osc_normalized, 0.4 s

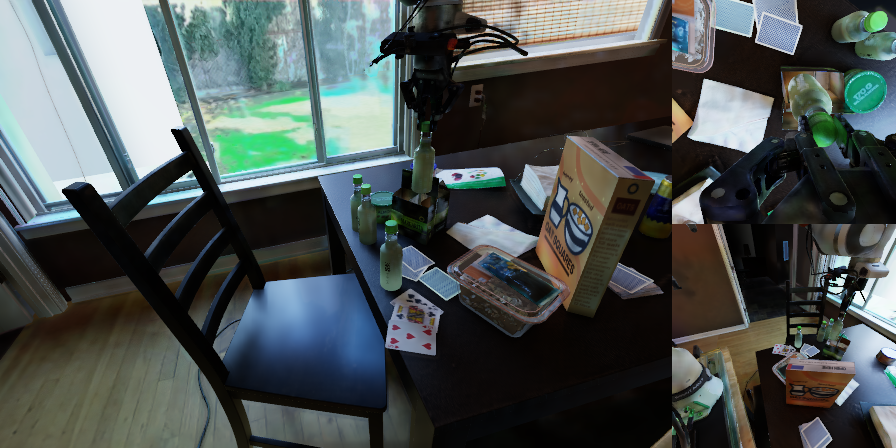R 661 -86 297, -1 3 -100, 93 36 1, 26. Camera 95 396 514, 78 -33 -53, -44 -89 -8

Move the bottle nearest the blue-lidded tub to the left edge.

[0.001, -0.004, 0.002, 0.002, -0.001, 0.004, 0.99]
